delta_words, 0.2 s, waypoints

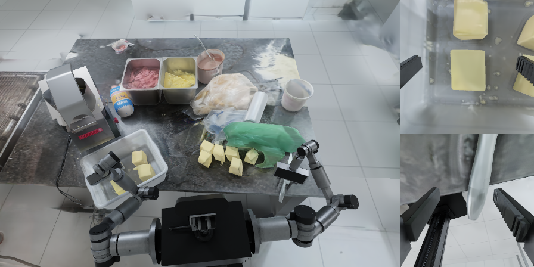R 428 1261 461, -9 97 -21, 94 2 -33, 53. L -507 1122 490, -23 91 34, 83 0 56, 91. Camera 1313, -2 83 55, 100 3 0

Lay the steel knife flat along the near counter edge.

R right 7 up 1 near 2 tipnear 2 cw 4 close 1 L down 2 near 1 tipnear 1 open 1
